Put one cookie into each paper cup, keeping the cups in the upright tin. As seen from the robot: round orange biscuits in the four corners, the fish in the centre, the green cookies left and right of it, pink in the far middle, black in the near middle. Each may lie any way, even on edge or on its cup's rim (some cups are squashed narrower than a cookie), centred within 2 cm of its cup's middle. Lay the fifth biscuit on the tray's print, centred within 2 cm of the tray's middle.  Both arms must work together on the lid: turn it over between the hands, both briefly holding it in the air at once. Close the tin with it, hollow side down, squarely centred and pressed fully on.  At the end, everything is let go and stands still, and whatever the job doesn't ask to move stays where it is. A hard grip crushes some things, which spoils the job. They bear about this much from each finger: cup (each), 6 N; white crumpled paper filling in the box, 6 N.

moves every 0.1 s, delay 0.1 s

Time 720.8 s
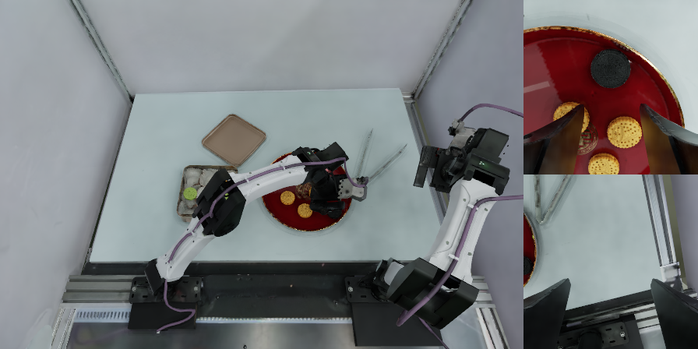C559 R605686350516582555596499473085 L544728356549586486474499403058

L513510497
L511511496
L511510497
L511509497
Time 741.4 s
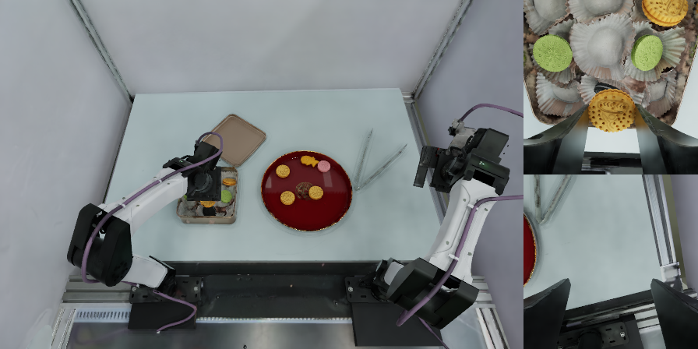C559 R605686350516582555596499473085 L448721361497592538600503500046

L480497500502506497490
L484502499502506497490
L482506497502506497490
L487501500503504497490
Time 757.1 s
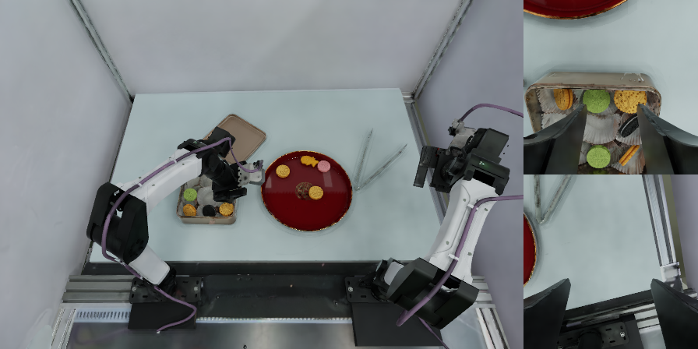C559 R605686350516582555596499473085 L472717362543590501498502400053

L547508526499493493500
L551504531502492491500
L552503531503492490500
L553503530503492489500
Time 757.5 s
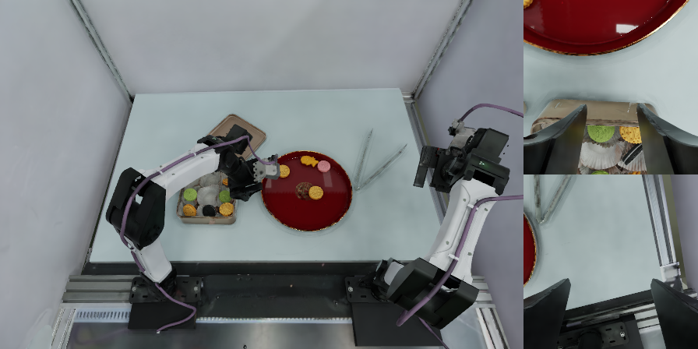C559 R605686350516582555596499473085 L483720366546589500504498400053

L554504531503492489500
L554504531503491488500
L555504532504491488500
L555503532504491488500
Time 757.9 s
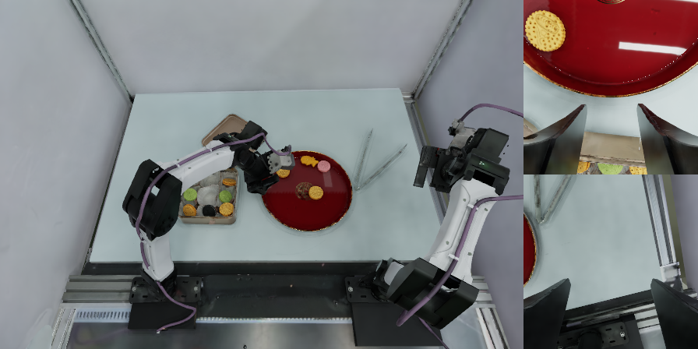C559 R605686350516582555596499473085 L496722372552585504511498401053

L556502532504491488500
L556502533505491488500
L555503532505491488500
L555503532505491488500
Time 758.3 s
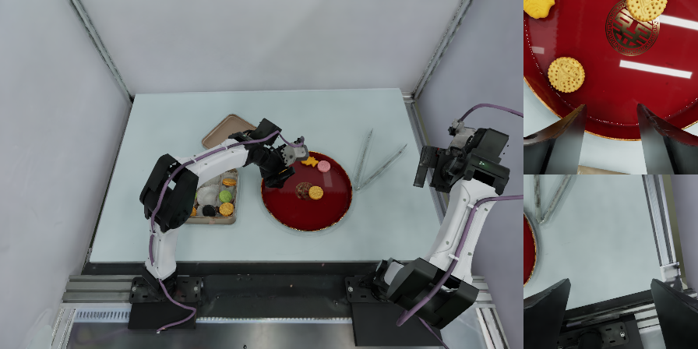C559 R605686350516582555596499473085 L509724379559581509519498402053

L554503533506491489500
L554502534506491489500
L553502534507491490500
L553502534507491491500
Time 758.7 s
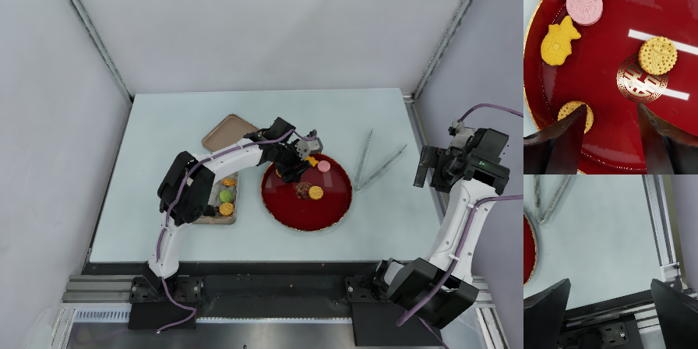C559 R605686350516582555596499473085 L523726385564575514525496403053

L539502528506493493500
L535503526506494494500
L531504524505494495500
L533504525506494495500
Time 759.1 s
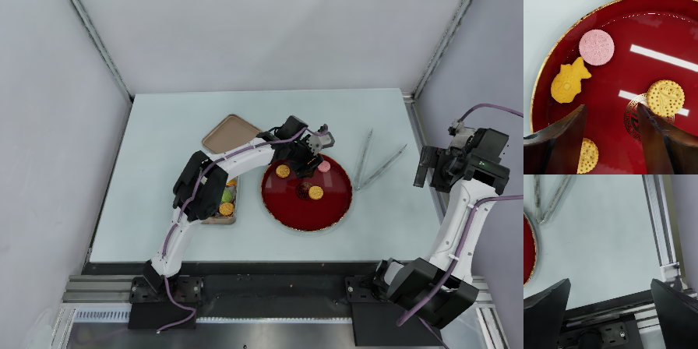C559 R605686350516582555596499473085 L533727390568572518529496404053

L527505520506495496500
L523507516505496497500
L521505516505497498500
L522503518505497497500
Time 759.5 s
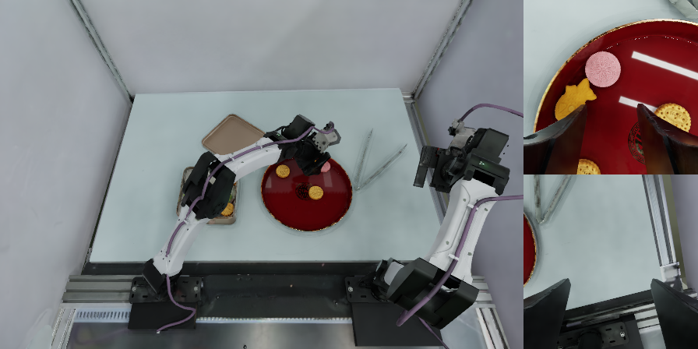C559 R605686350516582555596499473085 L539728394569570520531497405053

L519505515505497498500
L516509511503497499500
L514510510503497500500
L515510510503498500500
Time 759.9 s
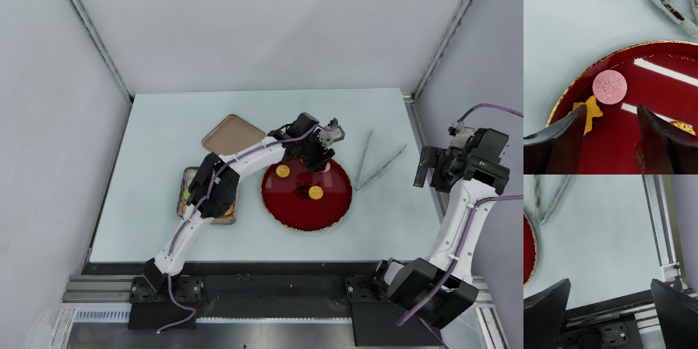C559 R605686350516582555596499473085 L543728397570568522532498405053

L514510510503498500500
L511508508503498500500
L508508506502498501500
L506507505502498501500
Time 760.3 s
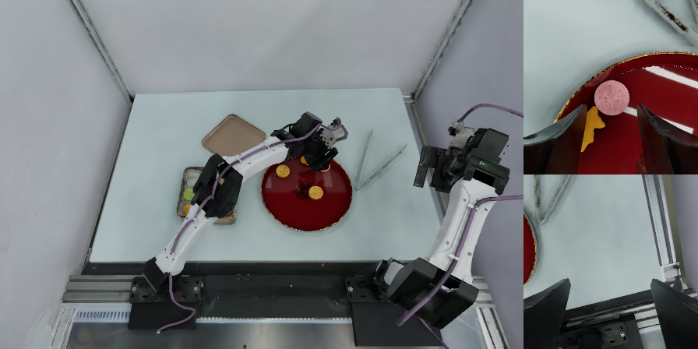C559 R605686350516582555596499473085 L546729398571567522532498405053

L506506506503498500500
L506507505503498500500
L506508505503498500500
L506507505503498500500
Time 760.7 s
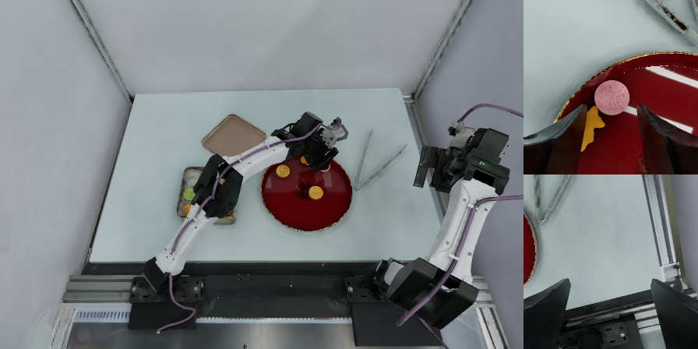C559 R605686350516582555596499473085 L546729398570568523533498405053

L506504505503498499500
L505498506503499498500
L504492506503499498500
L503491505502500498500
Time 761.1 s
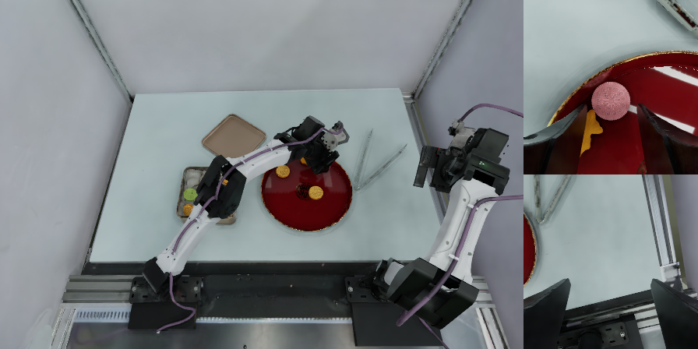C559 R605686350516582555596499473085 L546732398569569524534499406053

L501494503
hold
L498502499
L498502499
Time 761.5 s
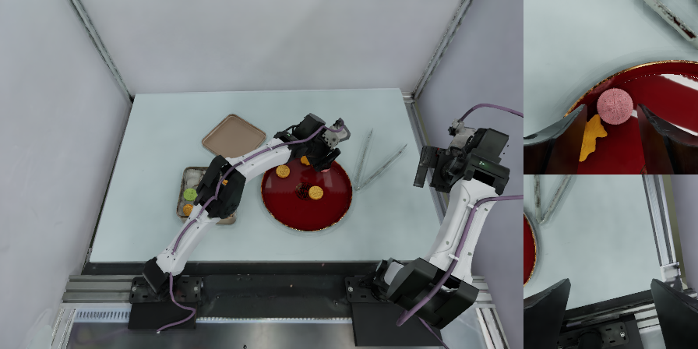C559 R605686350516582555596499473085 L548730399570567526534501406053

L498502499
L498502499
L498502499
L498502499
L498502499
L498502499
L498502498
L499502498
L499502498
L499502498
L499502499
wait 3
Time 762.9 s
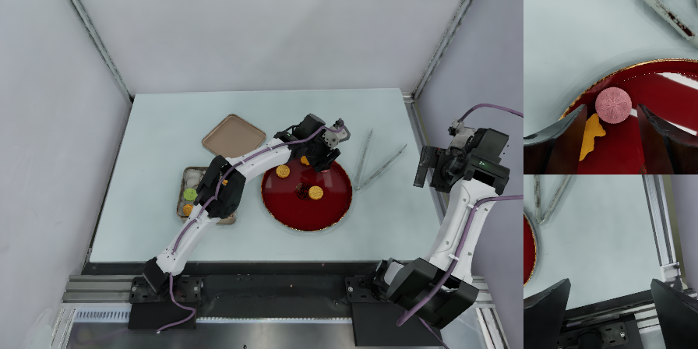C559 R605686350516582555596499473085 L547730399570567525534500406053

L500506500
L500510500
L501513500
L501514500
L501516500
L500516501
L501515502
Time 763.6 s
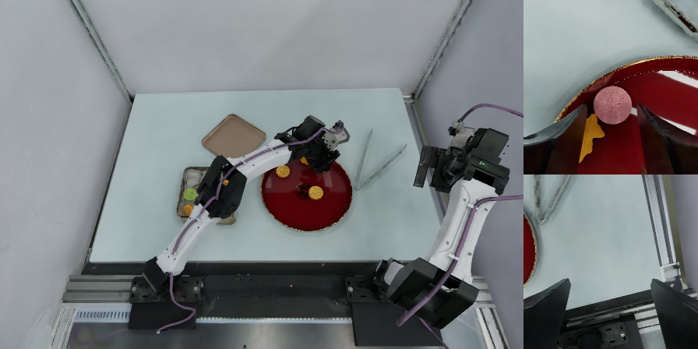C559 R605686350516582555596499473085 L547733399569568524534499406053

L501513502
L502510502
L502508502
L502505502
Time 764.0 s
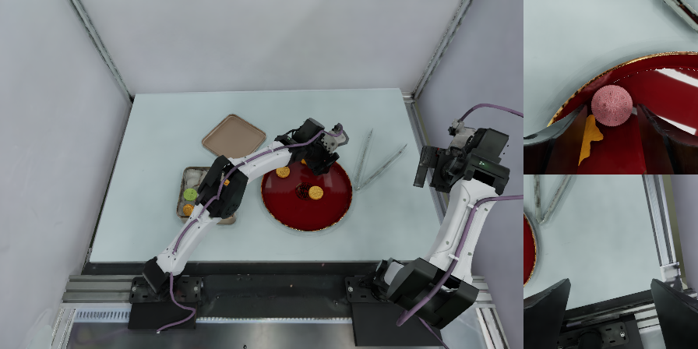C559 R605686350516582555596499473085 L547736399569568524534499406053

L502504502
L502504502
L501504502
L501504501
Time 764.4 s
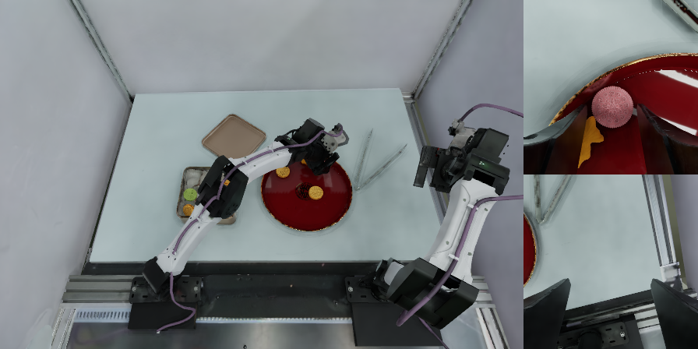C559 R605686350516582555596499473085 L547736399569568525534500406053

L500504500
hold
hold
hold
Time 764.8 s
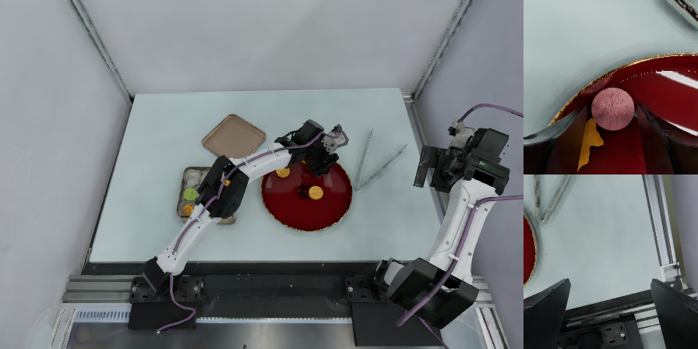C559 R605686350516582555596499473085 L547737399570567525534500406053

hold
hold
hold
L499500500500500500482
L500500500500500500482
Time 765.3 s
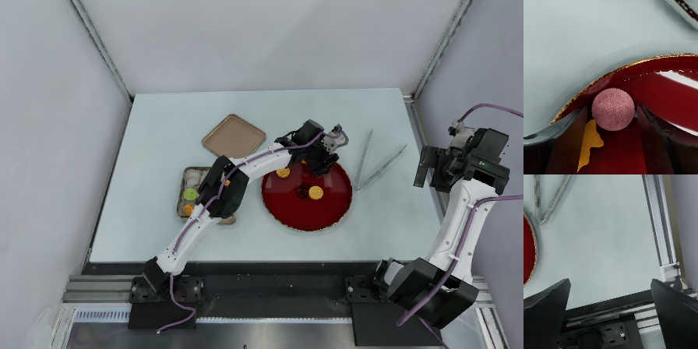C559 R605686350516582555596499473085 L547737399570567525534500406050

L500485500500500500487
L500470500501500500492
L494458499500498500492
L488447499500496501492
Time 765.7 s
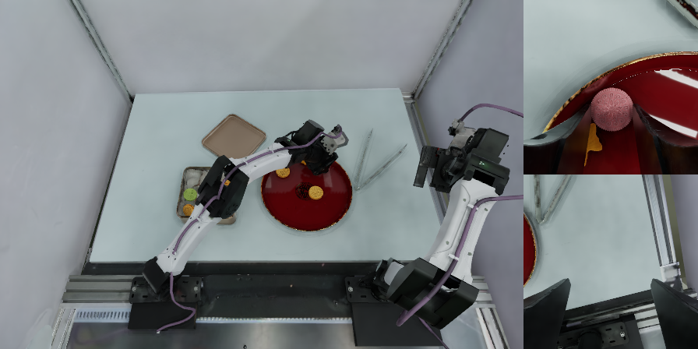C559 R605686350516582555596499473085 L547737399569568524534499406042

L476447498501492501490
L466444497502489501490
L458450496502486501490
L455458500502484501490
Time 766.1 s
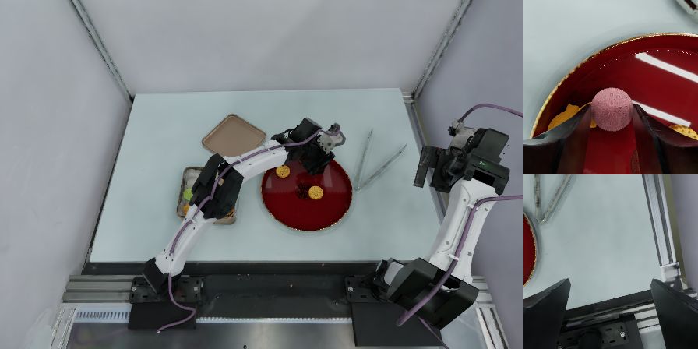C559 R605686350516582555596499473085 L540732395565572524537498407042

L455467503502483501490
L455473503502482501490
L456474502502481501490
L457471502503480501490
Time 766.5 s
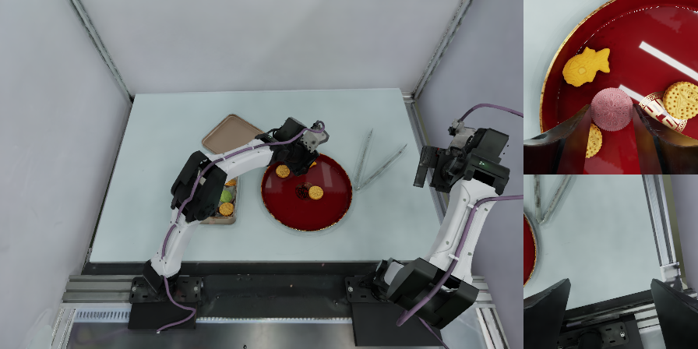C559 R605686350516582555596499473085 L525729393557576531550497413042

L458468504503479501490
L458468504503479501490
L456471503502478501490
L453475500500478502490
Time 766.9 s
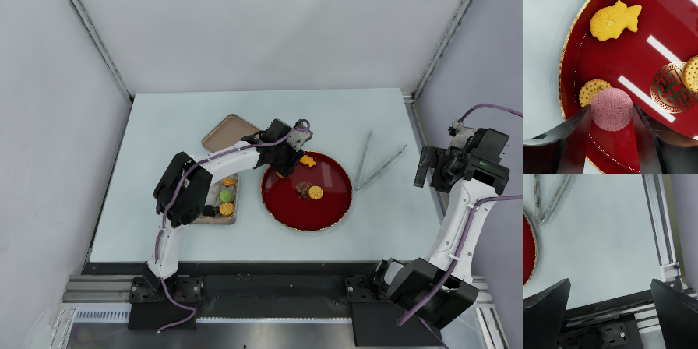C559 R605686350516582555596499473085 L512726391548579538564498423042

L452478499499477503490
L451479497498478504490
L449482494497478504490
L447483492496478504490
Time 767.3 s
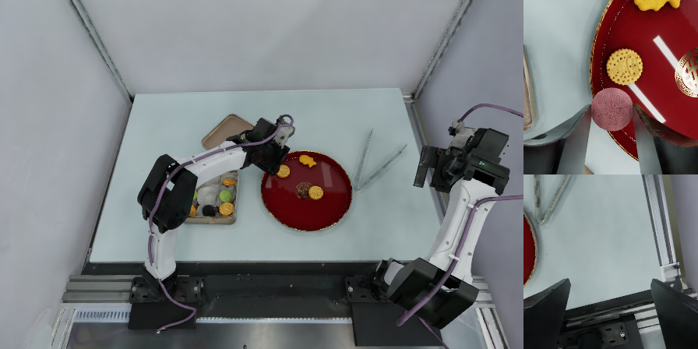C559 R605686350516582555596499473085 L500724391539581544577498436042

L447484491496478504490
L447485491496479504490
L447486490496480504490
L447488489496481504490
